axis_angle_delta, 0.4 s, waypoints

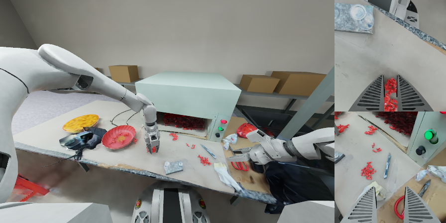R 225 -359 98, 46 33 -82, 58 -82 0, 72. L 318 118 16, -3 -1 -100, -31 95 0, 32. Base. Camera -119 25 594, 87 0 -50, 0 -100 0

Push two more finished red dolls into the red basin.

right position: 0.0 0.0 0.0; gripper: 7.2
left position: 0.0 0.0 0.0; gripper: 1.5
base: 0.0 0.0 0.0
